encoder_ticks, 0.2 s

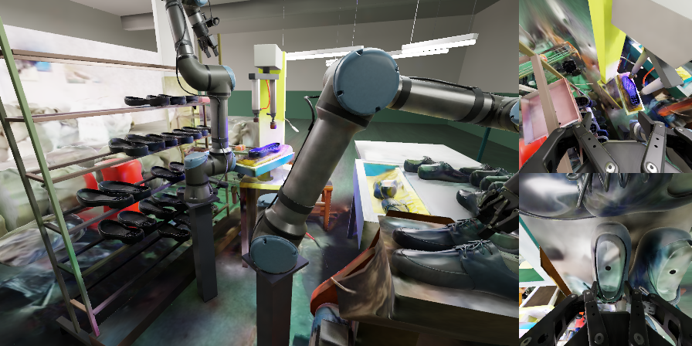R joints -133 -113 -78 -106 99 16, 321 -725 183, -22 39 -89, -87 -49 0, 54. L joints -1 -87 -27 -155 63 88, 259 542 688, 47 0 -88, 1 -100 1, 88. Camera -449 -805 523, 57 75 -33, 79 -61 0
536,766,1163,839,3179,2227,54,2040,1059,1740,289,2769,3046,88

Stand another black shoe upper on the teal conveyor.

540,764,1163,841,3182,2230,30,2040,1059,1740,289,2769,3046,88
